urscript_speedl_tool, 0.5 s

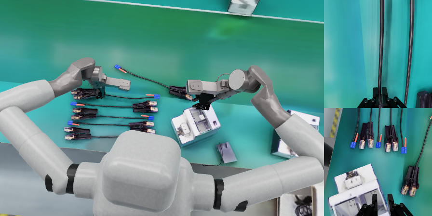R 145 1000 343, -50 86 -1, -2 -1 100, 17. L -266 1194 451, 0 100 0, -9 0 -100, 6. Camera 1217, 1 95 31, 100 -1 0

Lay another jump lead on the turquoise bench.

speedl(in_tool([0.000, 0.000, 0.000, 0.00, 0.00, 0.00]), a=5) # right
rq_move(191) # right
speedl(in_tool([-0.001, -0.001, 0.015, -0.01, 0.00, 0.00]), a=5) # left
rq_move(189) # left
